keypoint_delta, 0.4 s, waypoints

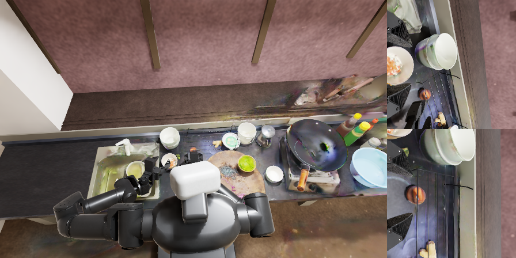R -17 1257 655, -5 52 85, 100 0 6, 64. L -199 1160 573, 28 46 84, 95 0 -31, 62. Camera 1353, -1 83 56, 100 1 0

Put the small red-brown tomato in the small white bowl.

R500534507505503498496503497 L500500500495500501504500499
